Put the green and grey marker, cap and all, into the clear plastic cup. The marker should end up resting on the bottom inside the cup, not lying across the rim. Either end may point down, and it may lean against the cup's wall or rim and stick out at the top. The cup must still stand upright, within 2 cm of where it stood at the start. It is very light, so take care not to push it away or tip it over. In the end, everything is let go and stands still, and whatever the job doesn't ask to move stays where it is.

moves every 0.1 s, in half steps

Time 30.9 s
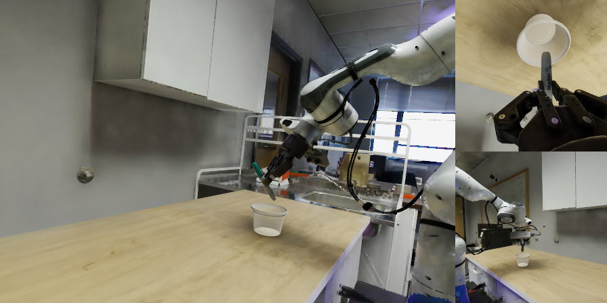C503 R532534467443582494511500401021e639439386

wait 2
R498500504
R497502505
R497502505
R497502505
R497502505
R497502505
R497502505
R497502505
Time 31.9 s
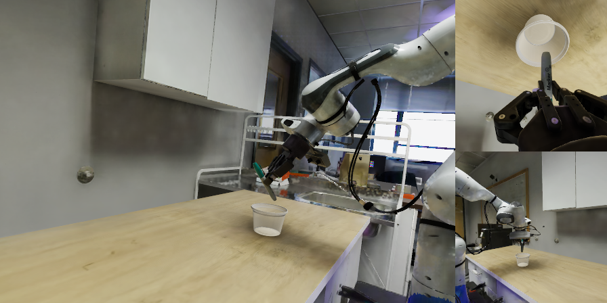C503 R532534466443582494512500401021e640439385

R497500505
R495498504
R496498503
hold
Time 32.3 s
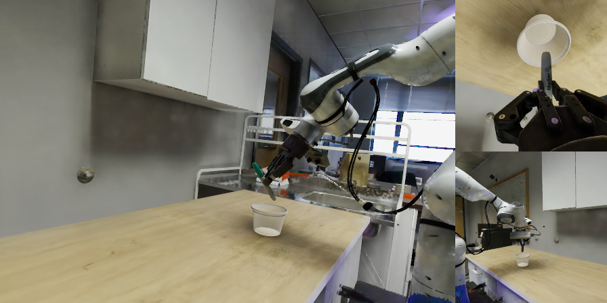C503 R532534467443582494511501401021e639439385

hold
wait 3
R505518498
R509538500
R513568500
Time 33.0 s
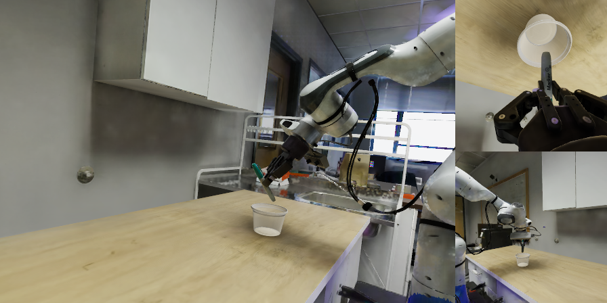C503 R532536467442582493512500401021e638439387

R518586500
R519582498
R517572498
R513560496
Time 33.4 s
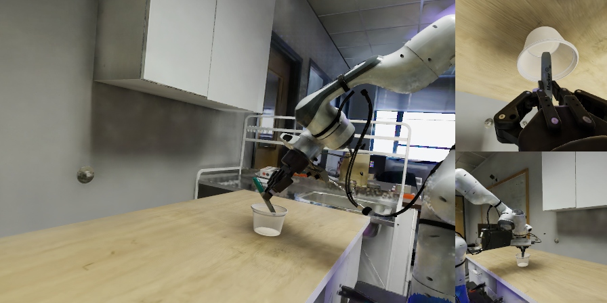C503 R533547468443582493512500401021e634438391

R512550495
R512544495
R509532496
R509526496
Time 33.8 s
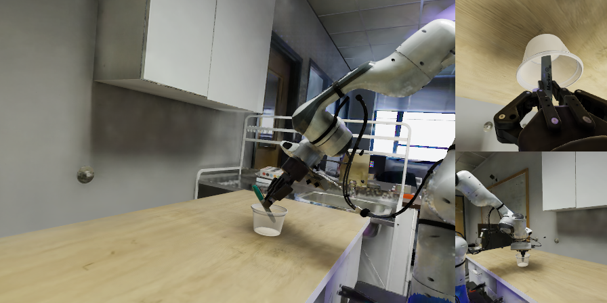C503 R534553468443582493512500401021e632437394

R509524496
R510524494
R510522494
R510522494
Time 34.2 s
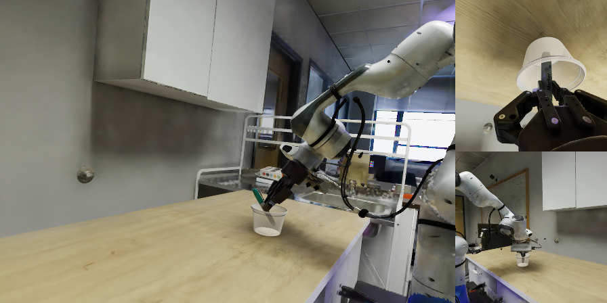C503 R534555468443582493512500401021e630437396

R510520494
R510518494
R510516494
R510512494
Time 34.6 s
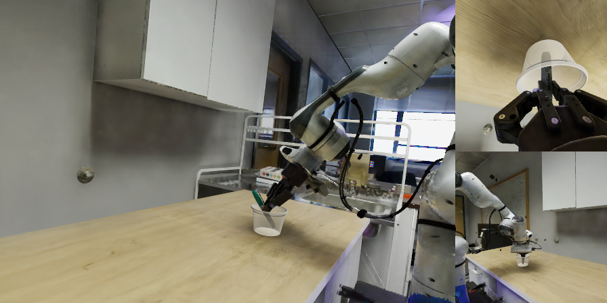C503 R534557468443582493512500401021e629437397

R510510494
R508508493
R508506493
R508506493
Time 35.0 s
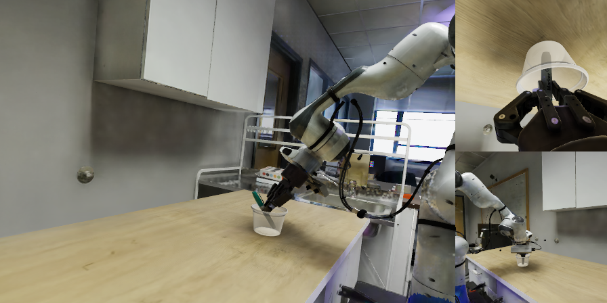C503 R534557468443582493512500401021e629437397

R508504493
R505502494
R505498496
R502496496
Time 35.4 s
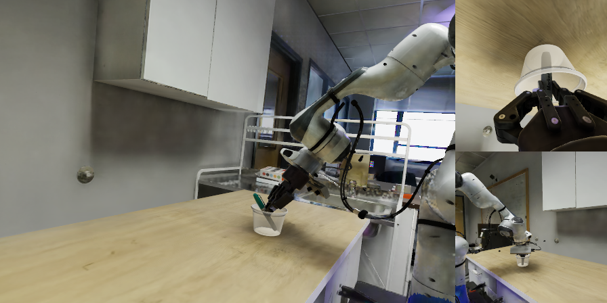C503 R535559468444582494512500401021e629437397

R501494498
R499494497
R499494497
R499496497
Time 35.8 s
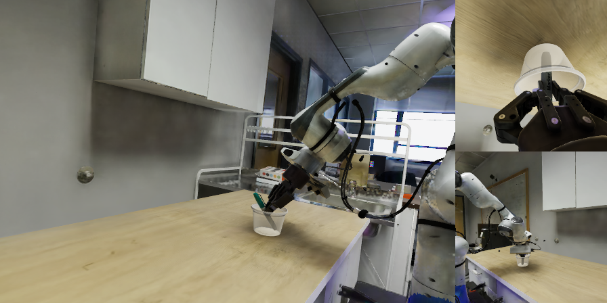C503 R535558467443582494512500401021e630437397

hold
hold
hold
hold
hold
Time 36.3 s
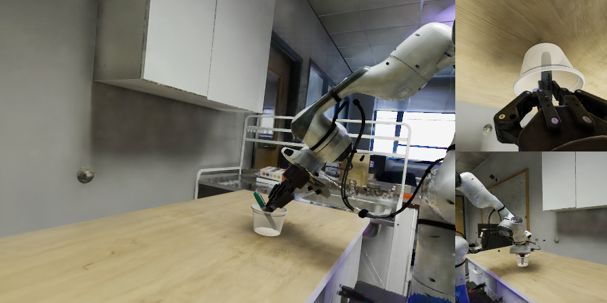C503 R535558467443582494512501401021e630437396

R499502502500500500516
R499502502500500500516
R499502502500500500516
R499502502500500500509
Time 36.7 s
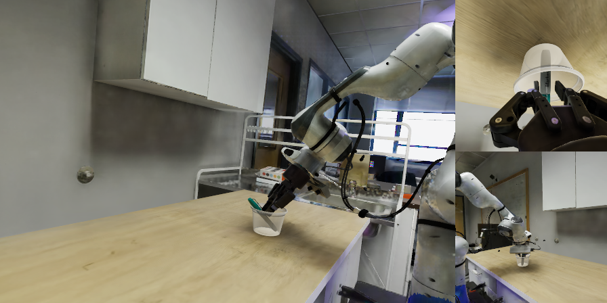C503 R535558467443582494512500401037e630437396

hold
hold
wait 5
R508482502
R514464503
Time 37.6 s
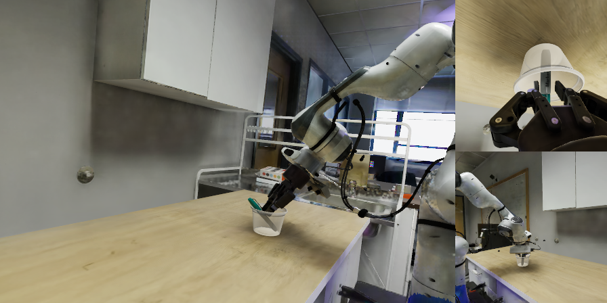C503 R535557467443582494512501401036e631437396

R525430504498500499537
R535400502498502499537
R538380500497502501540
R538372497497502501539
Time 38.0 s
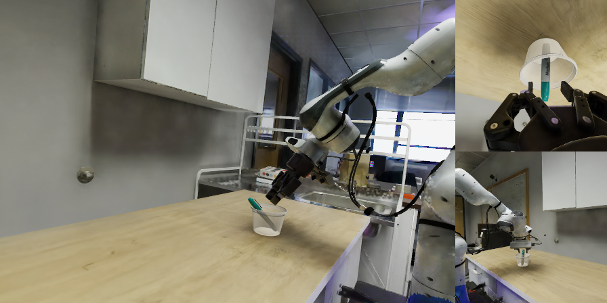C503 R538546469442581494512501401062e638438390

R533388492498502499530
R529410492497502496520
R522444491498502495511
R517472493497502492500
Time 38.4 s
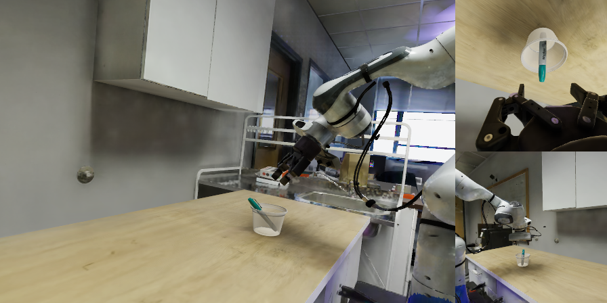C503 R540533469440580494512502401087e645441382

R514490494497502492500
R513498496496502491500
R515498497496502491500
R514498498496502491500
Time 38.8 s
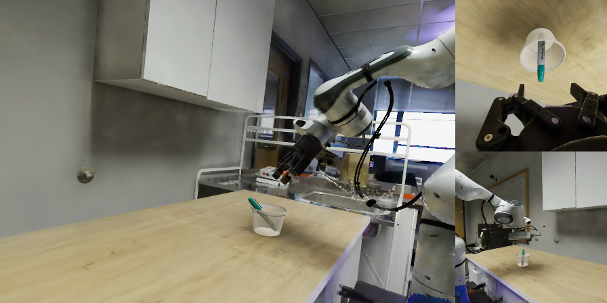C503 R541533468441580494512501401087e645441381

R512496499499502493500
R506494501
R503496499
hold
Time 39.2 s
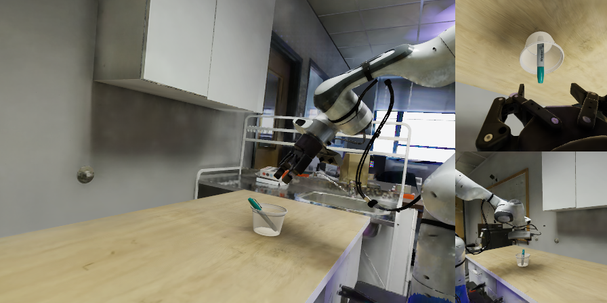C503 R542533468443582494511501401087e645441380

hold
hold
hold
hold
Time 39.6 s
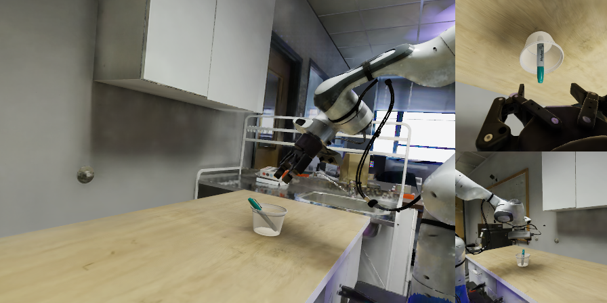C503 R542533468443582494511501401087e645441380

hold
hold
hold
hold
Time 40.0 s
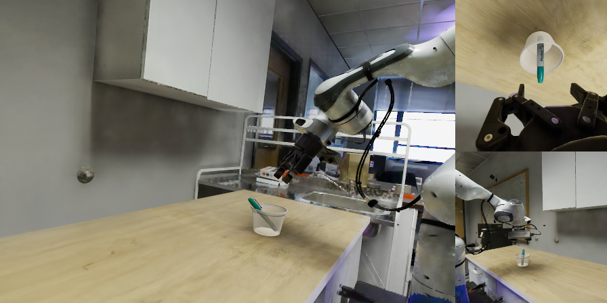C503 R542533468443582494511501401087e645441380

hold
hold
hold
hold
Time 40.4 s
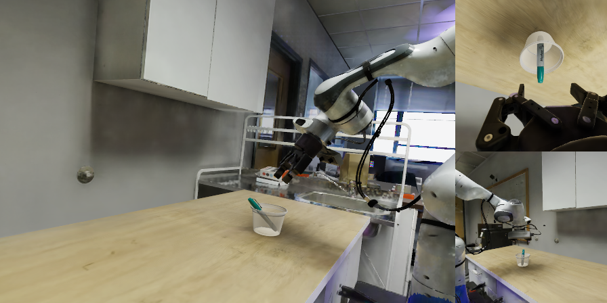C503 R542533468443582494511501401087e645441380

done
